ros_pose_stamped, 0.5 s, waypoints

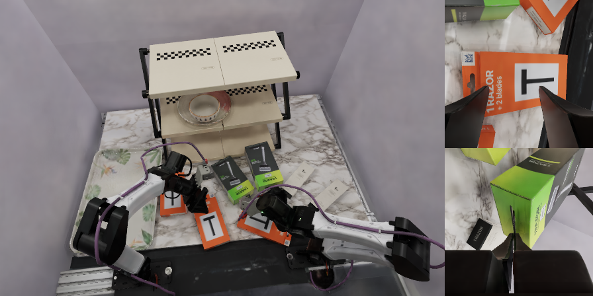R 227 -193 106, 83 9 -56, 55 7 83, 0. L 209 71 75, -14 -75 -65, -88 -21 43, 65. Camera -140 20 962, 55 -4 -83, -10 -99 -2
right_pose: {position: {x: 0.2266, y: -0.1932, z: 0.1057}, orientation: {x: 0.585, y: 0.661, z: 0.349, w: 0.317}}
right_gripper: {position: 0.0004}
left_pose: {position: {x: 0.2092, y: 0.0715, z: 0.0749}, orientation: {x: 0.762, y: -0.493, z: 0.161, w: 0.388}}
left_gripper: {position: 0.0653}

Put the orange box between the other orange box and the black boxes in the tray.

right_pose: {position: {x: 0.3028, y: -0.1860, z: 0.1007}, orientation: {x: 0.585, y: 0.661, z: 0.347, w: 0.316}}
right_gripper: {position: 0.0000}
left_pose: {position: {x: 0.2604, y: 0.0803, z: 0.0509}, orientation: {x: 0.760, y: -0.497, z: 0.159, w: 0.388}}
left_gripper: {position: 0.0666}
